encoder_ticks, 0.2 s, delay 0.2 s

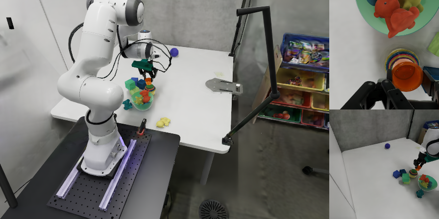R joints -8 36 7 -116 -9 152 15, 602 -3 144, 2 0 -100, 16 99 1, 51. Camera -481 -406 940, 70 19 -69, 25 -97 -1
1962,2456,2125,733,1948,3780,2220,51

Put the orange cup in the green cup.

1975,2515,2119,813,1949,3742,2233,36
